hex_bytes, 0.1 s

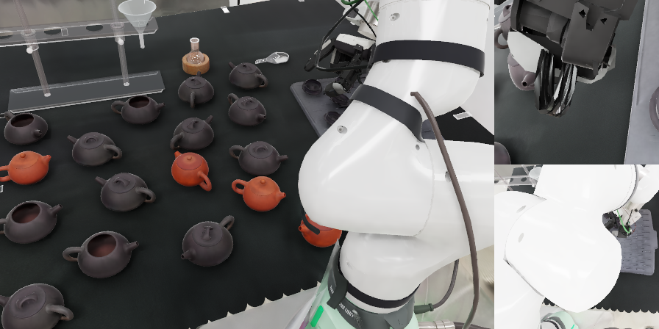R 197 600 909, -69 70 -21, -42 -14 90, 67, tips -11 -85 261, -13 10 267, -38 -48 187, -55 -49 184, -73 -50 175. Camera 724, 2 70 71, 100 -4 0

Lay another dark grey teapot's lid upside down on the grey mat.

85B8AB8017F46F16F93A9800800800800800800800800800800800800800800800
